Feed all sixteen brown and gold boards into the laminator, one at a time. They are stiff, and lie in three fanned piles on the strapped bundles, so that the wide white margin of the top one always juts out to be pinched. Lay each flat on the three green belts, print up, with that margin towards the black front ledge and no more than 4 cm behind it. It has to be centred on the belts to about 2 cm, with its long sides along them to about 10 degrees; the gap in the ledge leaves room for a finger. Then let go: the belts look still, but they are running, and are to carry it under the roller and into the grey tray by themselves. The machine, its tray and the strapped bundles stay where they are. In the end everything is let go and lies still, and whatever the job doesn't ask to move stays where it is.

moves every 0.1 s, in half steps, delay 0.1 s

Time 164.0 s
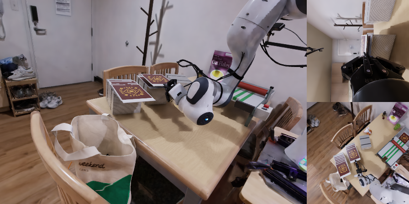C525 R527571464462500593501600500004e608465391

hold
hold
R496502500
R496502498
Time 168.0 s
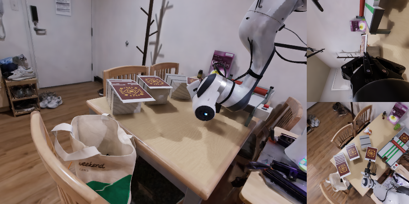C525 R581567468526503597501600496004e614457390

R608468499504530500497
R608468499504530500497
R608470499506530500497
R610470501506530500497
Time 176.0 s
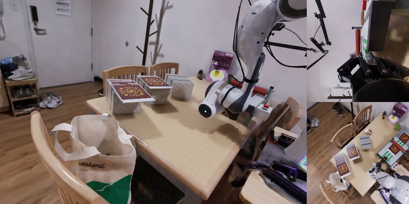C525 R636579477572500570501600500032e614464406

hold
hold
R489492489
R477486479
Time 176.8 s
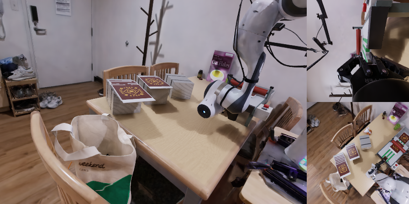C525 R631577473571500571500600501032e614463403

R424438456496484498500
R422446460494478498500
R422456466494474496500
R417460474494468496500
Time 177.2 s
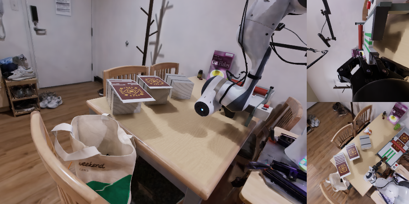C525 R617570467563501578498600500032e615458397

R413466482496464496500
R411470488496462494500
R408476489496460494500
R406482491496460496500
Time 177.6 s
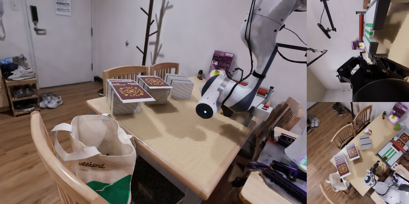C525 R605568465550501586499600499032e615457392

R406486491496460496500
R404492493496460496500
R404494493494460496500
R404498493494460496500
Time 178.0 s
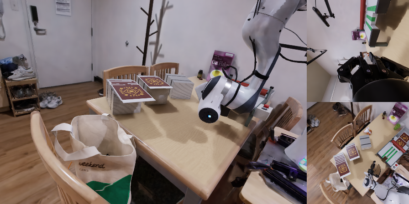C525 R591567464533501595500600499032e615456390

R404500493494460496500
R404502491496460496500
R404504491496460496500
R404506491498462496500
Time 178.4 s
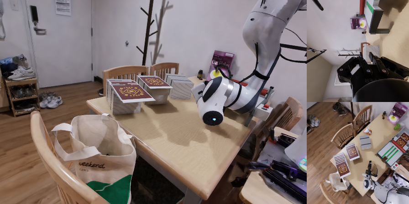C525 R577568463513501599500600499032e614456388

R404510491498462496500
R402514493498464496500
R400518495500464496500
R398518497500464496500
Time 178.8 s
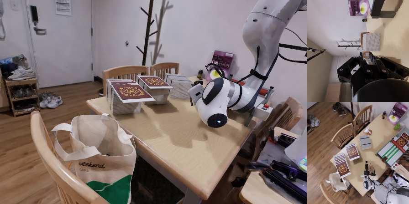C525 R562569462492502600501600498032e614457388

R396522499500466498500
R396522501500468498500
R396524503502470500500
R398524505502472500500
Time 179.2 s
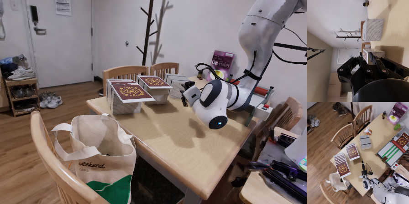C525 R548571461475501597501600499032e611460389

R422522506502478500500
R432522507500484500500
R438522507500486500500
R438520507500488502500
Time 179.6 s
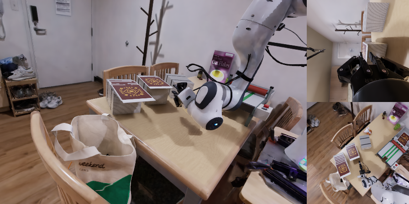C525 R538573461466500594501600500032e609463390

R444518507500490500500
R451518510500492500500
R457516510
R463514510
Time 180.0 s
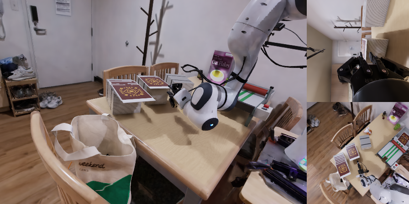C525 R533575462463500593500600500032e607466391

R466512508
R466512508
R466512508
R470512509
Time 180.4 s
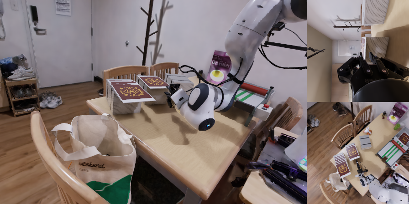C525 R530576463463500593500600500032e605468391

R476508507
R480506505
R482504505
R484502503
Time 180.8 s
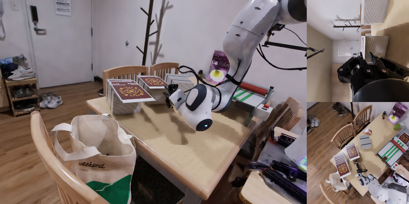C525 R529577463463500593499600500032e604469392

R484502503
R488502503
R492502502
R496502500
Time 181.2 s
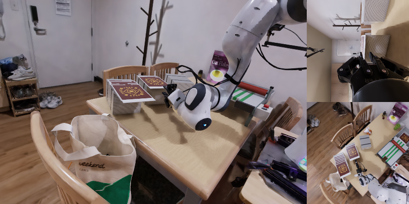C525 R527578464462500592501600500032e604469392

hold
hold
hold
hold
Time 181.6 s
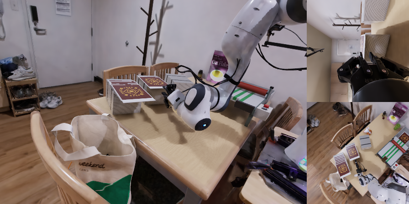C525 R527578464461500592501600500032e604470392

hold
hold
hold
hold
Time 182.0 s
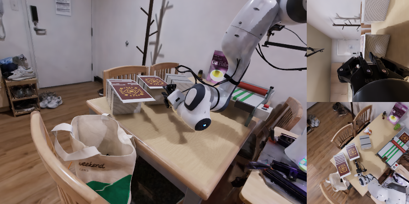C525 R527578464462500592501600500032e604470392

hold
hold
R493498518
R486498535
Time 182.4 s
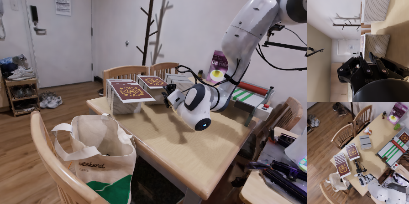C525 R526578464462500592501600500032e604470392

R482500545
R480502549
R486506535
R491508522
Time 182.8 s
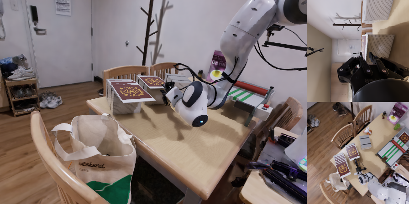C525 R524577470461500592501600501032e604470393

R496508508
R496508502
R496506502
R498506502
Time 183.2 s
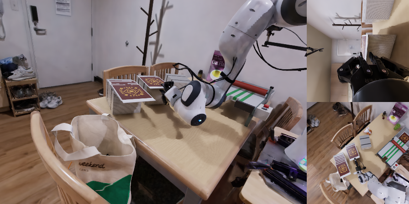C525 R524577471461500592501600501032e604471394

R498504502500500500469
R500502502500500500469
R500502500500500500472
R500500500500500500481
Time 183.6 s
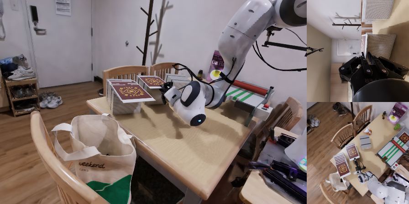C525 R523578471461500592501600501010e603472394

R500500498500500500490
hold
hold
hold
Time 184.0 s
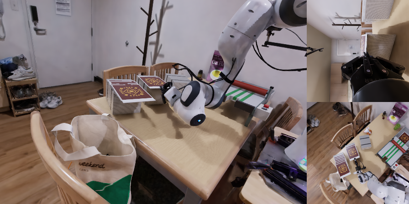C525 R523578471461500592501600500004e603472394

hold
hold
hold
hold
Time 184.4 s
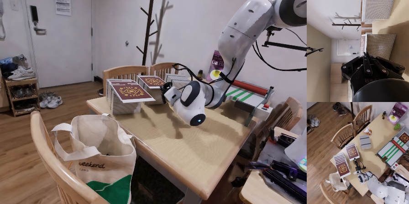C525 R523578471461500592501600500004e603472395

hold
hold
R502488500
R502478500
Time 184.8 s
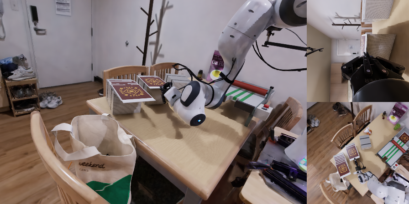C525 R523578471461500592501600500004e604472394

R506464492
R509450486
R511454487
R515462489
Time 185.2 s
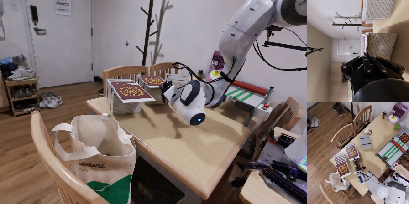C525 R522575470461500592501600501004e604470394

R516472493
R518480497
R516484497
R514486499
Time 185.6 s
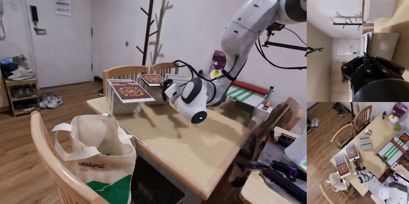C525 R523573469460500592501600501004e605468394

R510488500
R508494500
R504498502
hold
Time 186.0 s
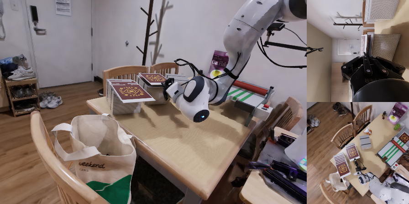C525 R524571469461500592501600501004e607466393

hold
R498504502
R498504500
R496504500
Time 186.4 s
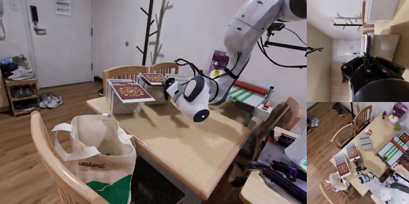C525 R525571469461500592501600501004e607466393

R496504500
R496504500
R496502500
R496502500
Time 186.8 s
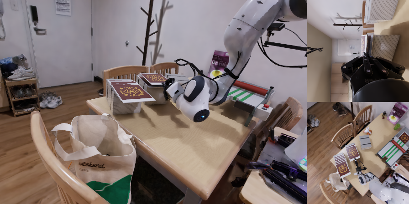C525 R525571469461500592501600500004e607466393

R496502502
hold
hold
hold
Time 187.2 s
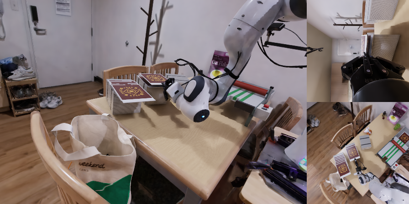C525 R525571469461500592501600501004e607466393

hold
hold
hold
hold
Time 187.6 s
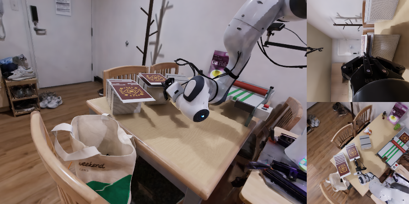C525 R524571469461500592501600500004e607466393

hold
hold
hold
hold
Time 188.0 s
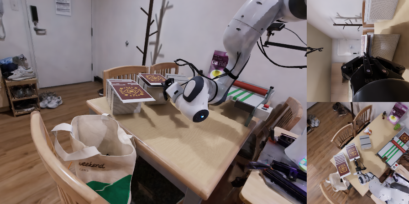C525 R524572469461500592501600500004e606467393

R530490497500510500497
R558484497500518502497
R580476494500524502497
R597466491502526500497
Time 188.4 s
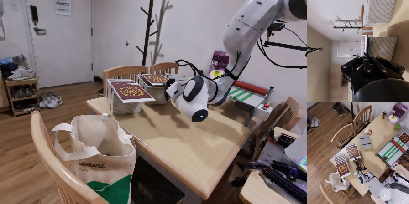C525 R528573470467501594501600499004e607466393

R607462489502528500497
R611462487502528500497
R613462486502528500497
R613464486502528498497
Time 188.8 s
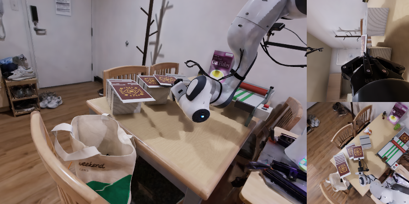C525 R543571471484502599501600498004e608464391

R613464488504530498497
R613464488504530498497
R611464489504528498497
R611464489502528498497
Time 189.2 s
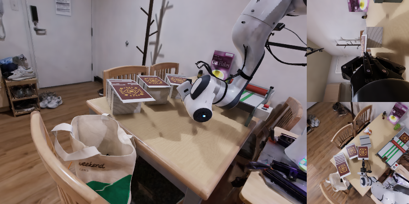C525 R558570470500503600501600497004e611461390

R611464489502528498497
R611464491502530500497
R613464492504530500497
R612466494504530500497
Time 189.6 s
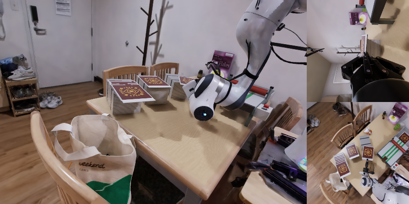C525 R570568470514503599501600497004e612459390

R612468494504530498497
R612468494504530500497
R610468493504530500497
R610470493504530500497
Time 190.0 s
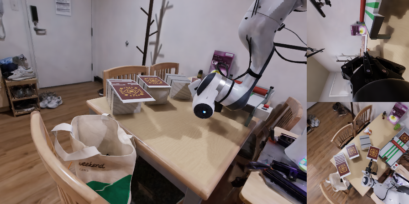C525 R585567470531503595502600497004e614457391

R612470494504530500497
R612472496506530502497
R612474498506530502497
R612476498506530502497
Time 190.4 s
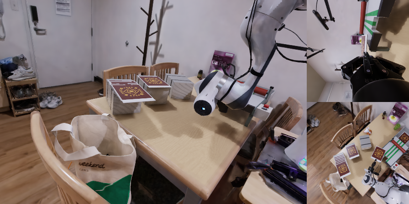C525 R600567469546503589502600496004e616456393

R614480500508530500497
R614482502508530500497
R612488506508530500497
R610494507508528500497
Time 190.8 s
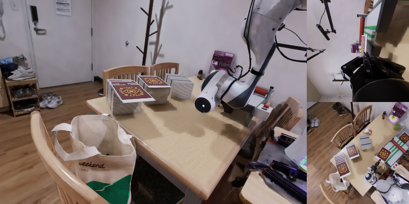C525 R616567470561503579501600496004e617456396

R603508513508526500497
R593518515508520500497
R570520511508514500497
R551528513506508500497
